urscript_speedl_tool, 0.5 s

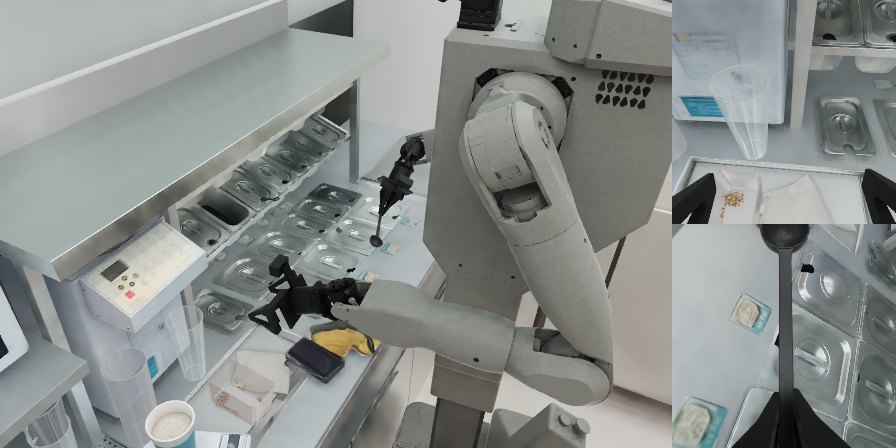R 137 906 1392, -44 65 -61, -87 -47 13, 9. L -157 825 904, -84 39 37, 40 -1 92, 89. Camera 1061, 0 56 83, 100 0 0

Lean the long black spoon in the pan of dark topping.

speedl(in_tool([0.107, 0.252, 0.026, -0.73, -0.54, -0.35]), a=5) # right
rq_move(255) # right
speedl(in_tool([0.000, 0.000, 0.000, 0.00, 0.00, 0.00]), a=5) # left
rq_move(2) # left
